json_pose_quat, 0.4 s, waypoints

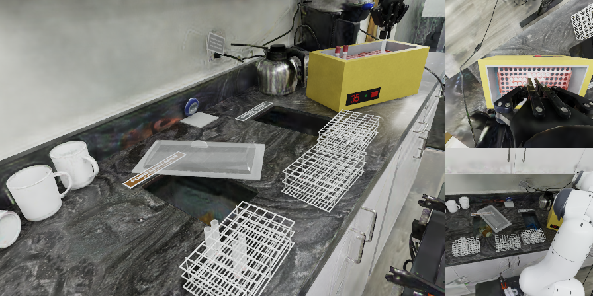R 513 -396 216, -2 -1 -100, 37 93 -2, 12. Camera 105 671 414, 66 -57 -49, -68 -73 -7
{"arm": {"position": [0.513, -0.396, 0.216], "rotation": [0.007, -0.190, -0.982, 0.008], "gripper": 0.012}}

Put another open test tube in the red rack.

{"arm": {"position": [0.520, -0.395, 0.207], "rotation": [0.002, -0.189, -0.982, -0.001], "gripper": 0.000}}
